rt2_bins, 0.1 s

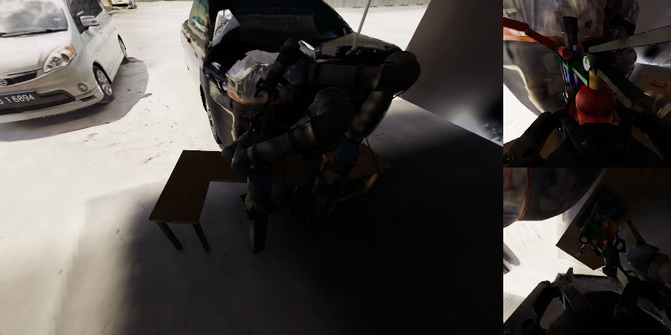R 392 96 974, -2 54 -84, -94 -30 -18, 87. L 349 131 744, 60 -72 -34, -77 -64 0, 83. Camera -509 482 1448, 66 -24 -71, -35 -94 0

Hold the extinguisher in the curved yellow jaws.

0 136 143 115 127 136 132 1 128 128 128 128 128 128 16
